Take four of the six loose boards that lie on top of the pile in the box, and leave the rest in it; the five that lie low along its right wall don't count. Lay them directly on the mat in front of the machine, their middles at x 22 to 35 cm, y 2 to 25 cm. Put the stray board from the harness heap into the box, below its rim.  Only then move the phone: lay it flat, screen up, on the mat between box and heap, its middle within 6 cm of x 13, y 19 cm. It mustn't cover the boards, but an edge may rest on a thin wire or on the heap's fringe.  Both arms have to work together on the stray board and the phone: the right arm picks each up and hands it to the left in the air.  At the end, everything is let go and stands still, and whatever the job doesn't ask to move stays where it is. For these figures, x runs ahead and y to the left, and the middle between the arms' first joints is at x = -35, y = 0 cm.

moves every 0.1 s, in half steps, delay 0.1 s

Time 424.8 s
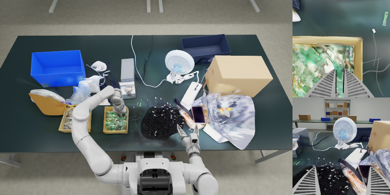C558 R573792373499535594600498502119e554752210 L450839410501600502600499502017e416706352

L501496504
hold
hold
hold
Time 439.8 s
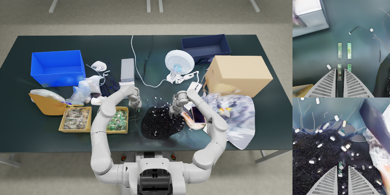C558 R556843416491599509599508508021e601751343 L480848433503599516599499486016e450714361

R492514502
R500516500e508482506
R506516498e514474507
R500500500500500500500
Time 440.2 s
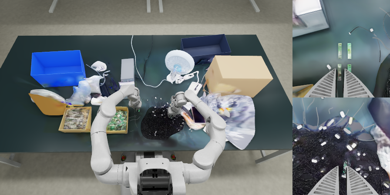C558 R554846414491599508599508511015e599750344 L480848433503599516599499486016e450714361

R500500500
R502506493
R504498499
R504498499
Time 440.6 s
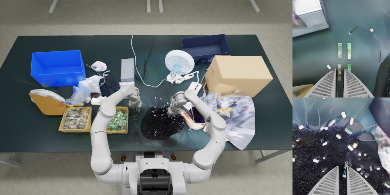C558 R553845414490599508599509511015e599750344 L480848433503599516599499486016e450714361

R504498501e506490500
R507500502e506490500
R506498507
R505500505
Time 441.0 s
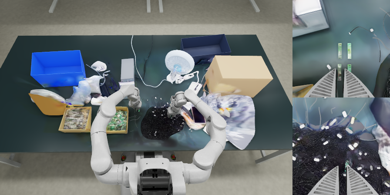C558 R553845414490599507599509511015e600749344 L480848433503599516599499486016e450714361

R505500503
R504502501
hold
hold
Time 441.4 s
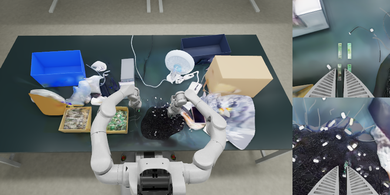C558 R553845414490599508599509511015e600749344 L480848433503599516599499486016e450714361

hold
hold
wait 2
R506502507501502498500
R512506513503504497500
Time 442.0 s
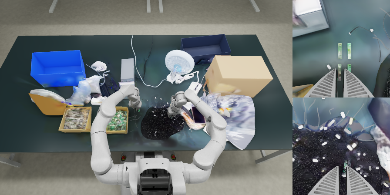C558 R554845414491599508599508510015e600749344 L480848433503599516599499486016e450714361

R511506510
R502506501e510478506
R501504498e510476506
R500500500
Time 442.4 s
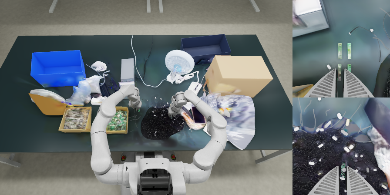C558 R555846415492599509599507509015e601748344 L480848433503599516599499486016e450714361

R500500500
R499492498
R501494496
R501496498
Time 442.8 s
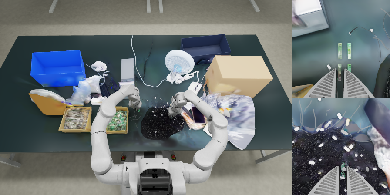C558 R555846415492599510599507509015e602746344 L480848433503599516599499486016e450714361

Re492506502
Re492506502
R498504494
R499504496
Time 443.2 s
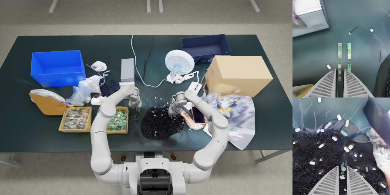C558 R555845415492599510599507508015e602746344 L480848433503599516599499486016e450714361

R499502496
hold
hold
hold
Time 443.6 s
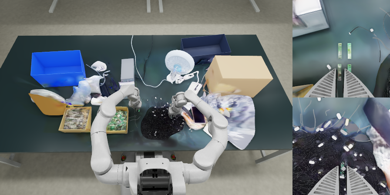C558 R555845415492599509599507509015e602747344 L480848433503599516599499486016e450714361

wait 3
R499502504
R498502507498498501500
R498502507e495480514
R500500506e503476510
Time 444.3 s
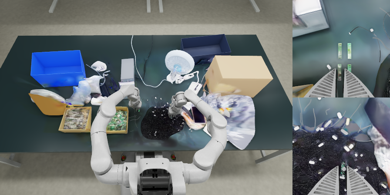C558 R555846415492599508599507510015e601746345 L480848433503599516599499486016e450714361

R501494510
R500498508
R499500504
hold
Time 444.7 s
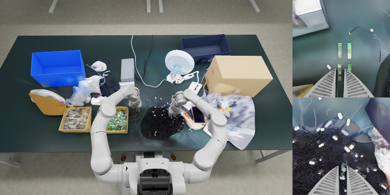C558 R555846415492599508599507510015e601744346 L480848433503599516599499486016e450714361

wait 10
R500502500
hold
hold
hold
hold
hold
R500502500500500500492
R500502500500500500492
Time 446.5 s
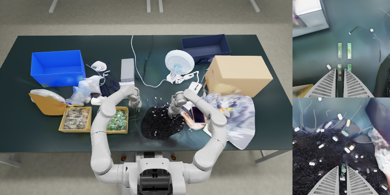C558 R555846416492599509599507510012e601744346 L480848433503599516599499486016e450714361

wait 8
R500496500
R500494500
R500494500500500500511
R500496500500500500511e505488503
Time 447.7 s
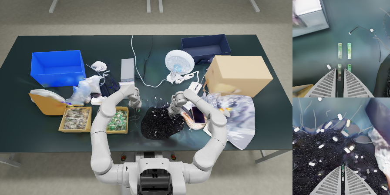C558 R555846416492599509599507510007e601744346 L480848433503599516599499486016e450714361

R502496499500500500507e505488503
R499492504
R499494502
R498496501
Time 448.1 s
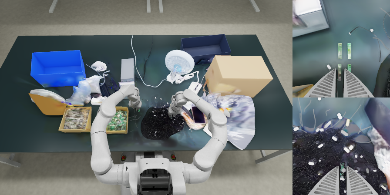C558 R555846416492599509599507510014e602743346 L480848433503599516599499486016e450714361

hold
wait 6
R501502502
R501504502
hold
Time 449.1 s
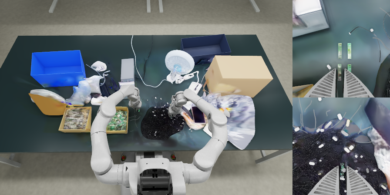C558 R555846416492599508599507510014e602742346 L480848433503599516599499486016e450714361

Re503486503
Re503486503
R497496505
hold
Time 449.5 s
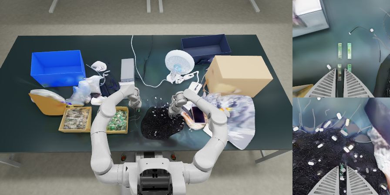C558 R555846416492599508599507509014e602741346 L480848433503599516599499486016e450714361

hold
hold
hold
hold
hold
R500502500
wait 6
R500504500
hold
hold
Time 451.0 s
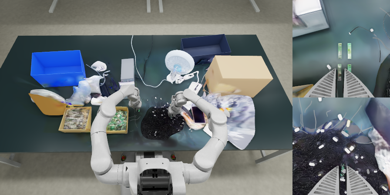C558 R555846416492599509599507510014e602741347 L480848433503599516599499486016e450714361

hold
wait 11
R502502499500500500493
R501502498500500500493
hold
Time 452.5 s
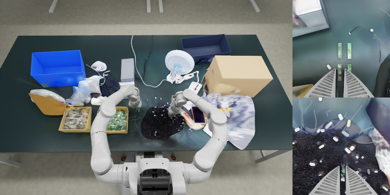C558 R555846416491599509599508510008e602741347 L480848433503599516599499486016e450714361

hold
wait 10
R502490499502500499500 L500472500
R502478499506500500500 L500444500
R497452503513502501500 L503412495504502499500
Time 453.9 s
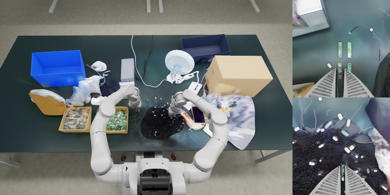C558 R555846415492599510599507510006e604740346 L480845433503599516599499486016e447712360

R492428508519502503500 L503398487506506498500
R462422512518494514500e548462477 L502418493519518493510
R437424513514484521500e530464488 L503446495530528490510e371470460
R417438522511478526500 L504460484534532487513e362492448
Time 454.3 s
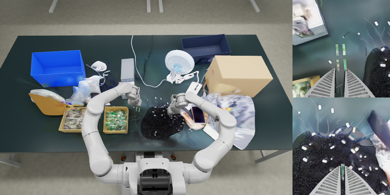C558 R549834416485597519598512514006e611736342 L482829430507597524597499475022e432701357

R403458518505474528500 L502466477533534485509
R397470511501472527500 L504468470534536487513
R392474508501472527500 L504466470536536486510
R391474509501472529500 L506466467535538484514
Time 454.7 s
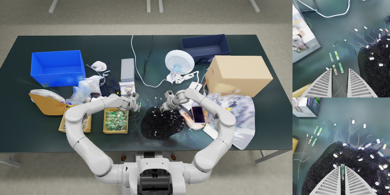C558 R529826420463591519590530532006e608735344 L483823426525587544586501449037e408701345

R390474507501472529500e447524527 L503468466533536485510
R396476505501474527500e443522528 L505472465534536487513
R402486497498476523500 L506474467534536487509
R428484501498482517500 L509478473533536485513
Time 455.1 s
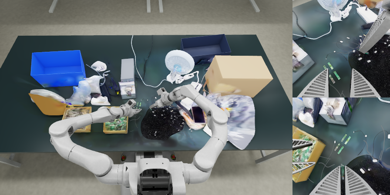C558 R508821423443581512574546549006e599738349 L485816420546570554568511428053e392706330

R451486501499488513500 L509482479533536485510
R476492502502494506500 L523498492528528488510
R490494503 L538510502520522490506
R499496502 L554528516509512495500
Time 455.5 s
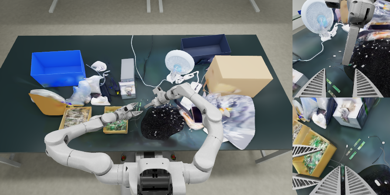C558 R500819423436577507567551554006e593739352 L489813418565553555551524417067e388713323

L558540530
L549532526
L533522516e522524527
L517510508e508518508
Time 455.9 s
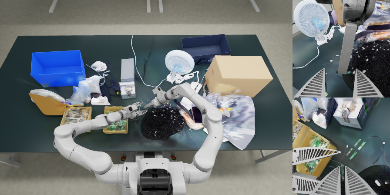C558 R499819423436577507567551554006e593739352 L499818423567550555549526417068e394717333

L502518493
L499510496
hold
L500504500
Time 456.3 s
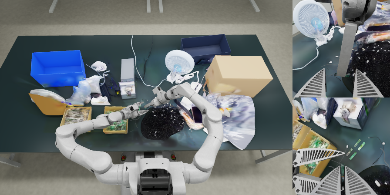C558 R499819423436577507567551554006e593739352 L500819424567550554549525416068e395719333

hold
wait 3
L500504494500502500494
L503506489500502500494
L504504493502500499486
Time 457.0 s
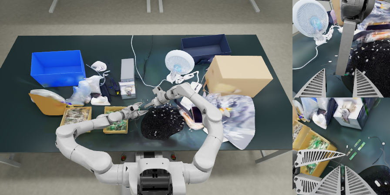C558 R499818423436577507567551554006e593739352 L500820423567551554548525416064e395719333

L503500495501500498489
L503498497499500498496
hold
hold
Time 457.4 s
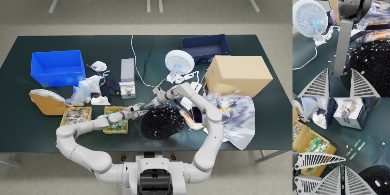C558 R499818423436577507567551554006e593739352 L500821422568550554548525416051e395720333

hold
L499498498500500500482
L500498500500500500482
L499498502500500500492
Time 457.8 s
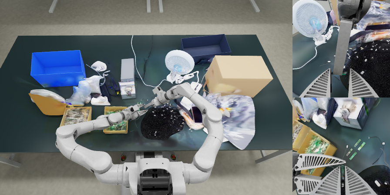C558 R499818423436577507567551554006e593739352 L500821422568550554548525416040e395720333

L500500500500500500495
L500500500500500500495
L500500500500500500495
L500500500500500500505
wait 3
R500500500500500500518
R500500500500500500518
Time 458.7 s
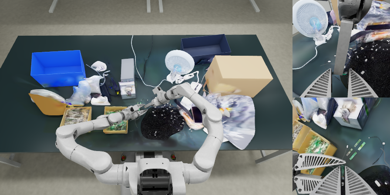C558 R499818423436576507567551554010e593739352 L500820422567550554548525416038e395720333

R500500500500500500511
hold
hold
hold
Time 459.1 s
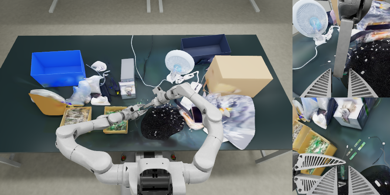C558 R499818423436577507567551554023e594739352 L500820422567550554548525416038e395720333

hold
R518480497
R534460495
R579452487498508492511 L473500491494504510500
R615456480496514486511 L445502482489508520500
R638478475497520480520 L403498477484512533500
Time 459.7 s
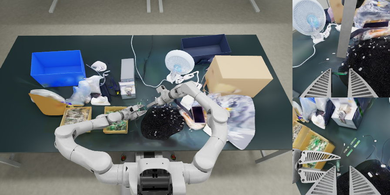C558 R510812421439579509571549552030e601735349 L497821420566555550545524414038e394717332

R644498472498524476516 L373498468480516543500
R647506469498524476523 L360492471481518546500
R646508467498524476517 L360490473481518546500
R646510467495524474523 L362492471479516547500e496466486
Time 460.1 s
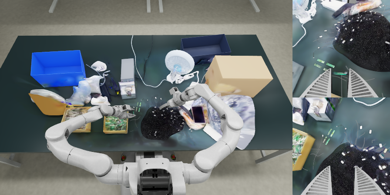C558 R539811416455588516585536538057e616731339 L473823410552580531526520405038e389706325

R643508470498524476517 L360492473479516547500e501474498
R641506468498524476523 L361504461477516546500
R641506468498524476517 L364500464477518546500
R639504471498524476523 L383508473480518543500
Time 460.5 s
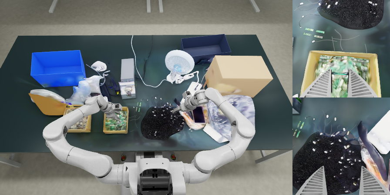C558 R568814410476595520596519522086e625727328 L444824401525596510507509401038e390700326

R637506469498526478516 L400518481482516540500
R634520474499524480519 L435544489490508523500
R631536479497520482513 L465562499500502508500
R613566490497512490507 L482560495
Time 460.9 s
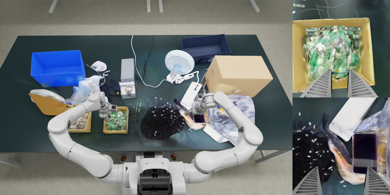C558 R596816405496597522600503505111e630726319 L427829398504600500498500400038e395698332

R594590495 L492544494
R563576489 L498524499498502501514
R539552490 L499510498498502501510
R515524494 L501504498500502500505
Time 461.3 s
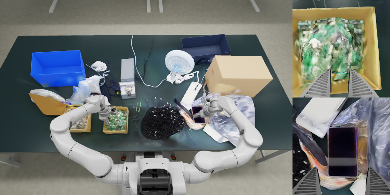C558 R614830405499598522600500502115e631729316 L425836397503600499498499400045e396701333

R499508496
R494502500
R496502499
R496502499
R496502499
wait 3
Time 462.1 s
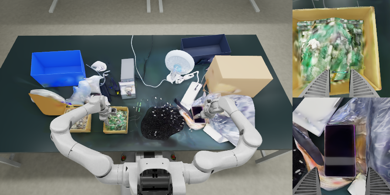C558 R615833405499598521600501502115e631730316 L425837397503600499498499400047e396701333

hold
R496518507500498500496
R492536515
R490544515499498498494
R492546508
R495536503
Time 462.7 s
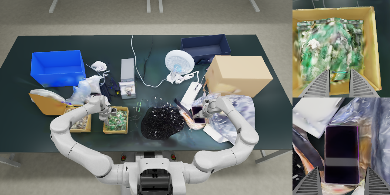C558 R614838408499598522600500503108e629732319 L425837397503600499497499400047e396701333

R500526500
R501514498498500501469
R503508497498500501469
R503506495500498500488
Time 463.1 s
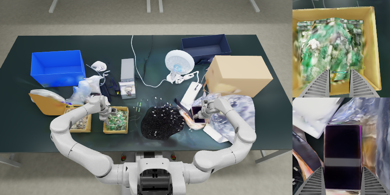C558 R613842409499598521600501503089e628734320 L425837397503600499497499400047e396701333

R503504495499498498488
R502504493499500498488
R503504495
R503504495
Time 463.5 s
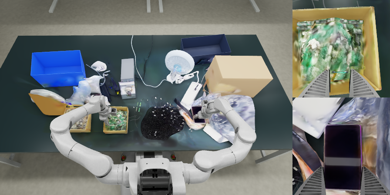C558 R613842409499598522600500503089e628734320 L425837397503600499497499400047e396701333

R501502496
R501502496
R503502495
R501502496
R501502496
R501502496
R501502498
R501482498
R501460498
R487414499500492500490 L500486500
R473376507502484501490 L500472500
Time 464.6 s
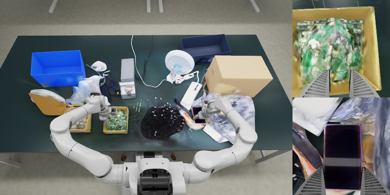C558 R613838407499598520600500504089e629732320 L425837397503600499497499400047e395701333

R442384507502468501490 L501440504
R419406505502454501490 L500418506
R396446505502446501490 L524416512503496495507
R388476507502444499490 L547422514503492489507
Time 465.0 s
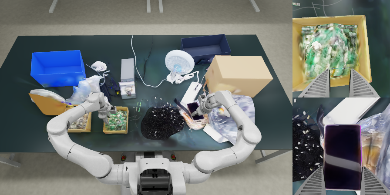C558 R601820407493598519596501529089e629727322 L427826396504600499497499400048e394697330

R381494503500442500490 L571444510502490483516
R376496502501442502490 L584464511501490481513
R376498502501444502490 L587478510501490481517
R376498502501444502490 L588484505501490481512
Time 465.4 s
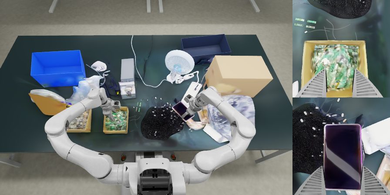C558 R579819406486598514577501564089e624726331 L442815399516599501503501400066e394694329

R372494510503442503490e464472551 L588484503501490479517
R373492511503442503490e458468553 L590484503501490479513
R371480520505442503490 L588486503499490482518
R371486514504442501490 L589486501499490482513
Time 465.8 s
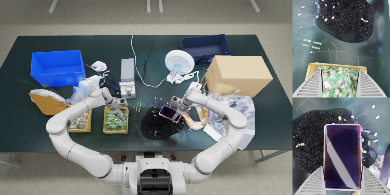C558 R555821406481598506546503589089e616723340 L461811401531595504510501401087e395694330

R374492509502442501490 L589486501499490482517
R374494509503444503490 L587486501499490482512
R378494510503446503490 L588500503499490482516e504532514
R383496505502446501490 L585516502499492482512e505542517
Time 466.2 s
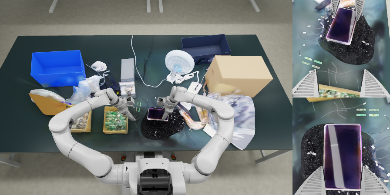C558 R532821406479598499508503600089e604720350 L480807403544589509517501402108e396697333

R410494504502458501490 L568550490495496489507
R435494503501470502490e454512521 L557558495
R468494504502486499490e476512511 L544550501
R483498498 L533544501
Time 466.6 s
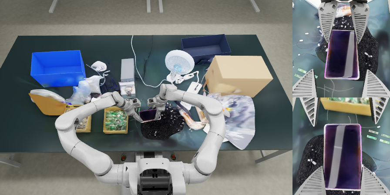C558 R517821407480598494482502598089e593720356 L492816404549587509520499402116e399703338

R492496502 L523530500
R493494506 L516520498
R493494506 L510508499
R497496503 L506502498
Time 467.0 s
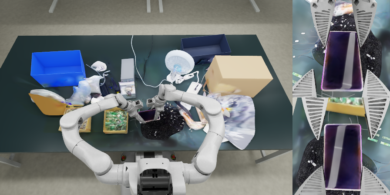C558 R516821407480598494481502598089e592721356 L496821404549587509520499402116e402707341

hold
hold
hold
hold
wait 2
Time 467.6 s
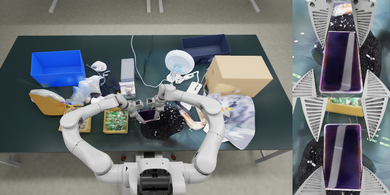C558 R516821407480598494481502598089e592721357 L496822404549587509520498402116e403707342

hold
L501502498500500500491
L501504496500500500491
L500504494500500500467
L501502496500500500472
